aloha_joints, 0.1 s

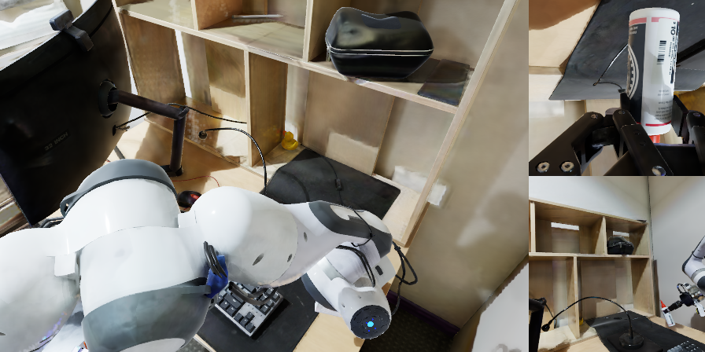R joints -55 38 20 -108 76 140 -124, 633 -293 119, 73 39 -56, -38 91 15, 40. Camera 66 -426 886, 61 41 -68, 55 -83 0
[-0.955, 0.665, 0.357, -1.881, 1.333, 2.443, -2.159, 0.45]

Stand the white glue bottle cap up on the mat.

[-1.081, 0.780, 0.432, -1.827, 1.378, 2.251, -2.444, 0.00]
